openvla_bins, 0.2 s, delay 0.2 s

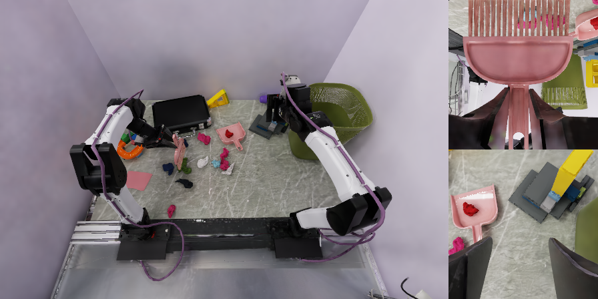R 204 -147 759, -9 -45 89, 100 -6 7, 64. L -208 -22 790, 57 48 67, 14 -86 50, 22. Camera 858, 2 -52 -86

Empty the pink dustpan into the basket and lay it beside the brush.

114 138 144 134 124 123 185 128 128 128 128 128 128 0
